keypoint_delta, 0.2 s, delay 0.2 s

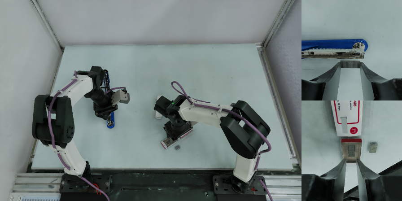R 55 921 360, 7 100 5, 54 0 -84, 20. L -235 899 469, 31 95 -6, 16 -11 -98, 34. Camera 961, -3 86 51, 100 4 0

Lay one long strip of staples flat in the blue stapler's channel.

R503511497499498500494500508 L507509503500502510500499501
